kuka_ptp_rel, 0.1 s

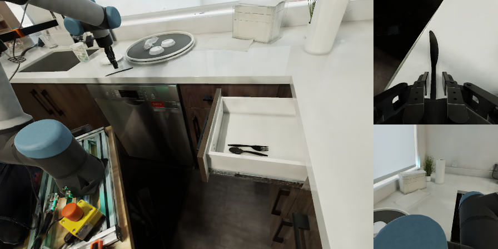R joints -193 -70 99 -122 -88 -120, 621 4 48, 7 2 -100, 95 30 7, 23. Camera -351 -446 420, 73 10 -67, -1 -99 -16

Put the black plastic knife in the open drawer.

PTP_REL {A1 -0.01, A2 0.13, A3 0.23, A4 -0.36, A5 0.00, A6 -0.01}
GRIP(22.7)
